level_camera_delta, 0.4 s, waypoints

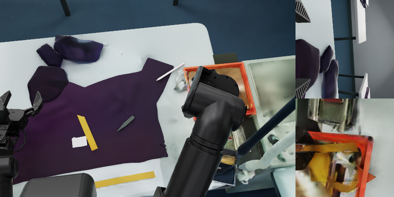R 311 1161 493, 41 90 17, -31 -4 95, 14. L -487 1115 546, 2 29 96, 100 2 -2, 108. Camera 1212, 0 91 42, 100 0 0

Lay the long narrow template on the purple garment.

R407454512489457495486
